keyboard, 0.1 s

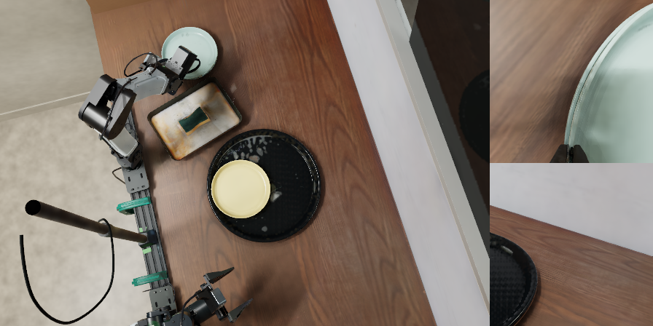R -15 1263 -63, 85 4 53, 53 -19 -83, 91. L -237 1421 603, -14 87 48, 52 -35 78, 2. Camera 1458, 0 98 21, 100 0 0

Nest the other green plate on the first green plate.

L> x2
